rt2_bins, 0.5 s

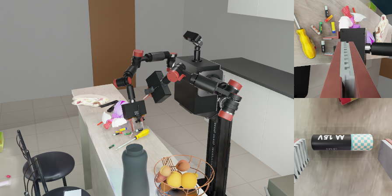R 413 55 21, -8 35 -93, 98 21 0, 60. L 423 230 278, 35 -65 -67, 13 -68 72, 0. Camera 946 1676 837, -32 -88 -34, -94 34 0

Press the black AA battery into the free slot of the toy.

0 128 129 127 128 128 130 122 128 128 128 128 128 128 255
